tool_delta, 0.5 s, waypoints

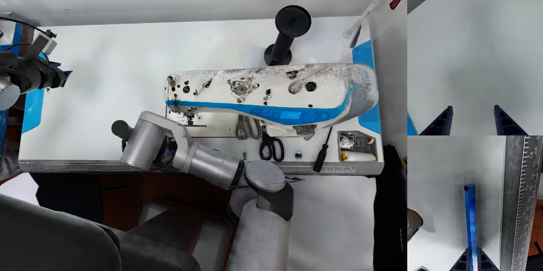R -212 830 79, -8 100 0, -3 0 -100, 8. L -494 735 339, 10 84 53, 83 22 -52, 40. Camera 843, -8 98 16, 100 8 0

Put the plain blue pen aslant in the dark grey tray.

R500501489500500500492 L500500500500500500501
